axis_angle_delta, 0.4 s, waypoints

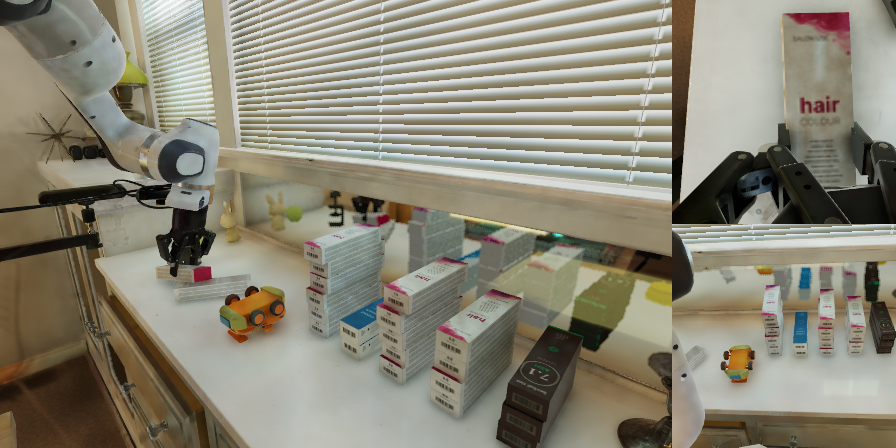R 480 389 42, -19 13 -97, 97 20 -16, 45. Camera 215 -469 388, 63 72 -28, 75 -66 -2

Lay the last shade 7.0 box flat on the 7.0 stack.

position: -0.1 -0.5 3.5; rotation: -0.12 0.36 0.92 0.4; gripper: 0.5
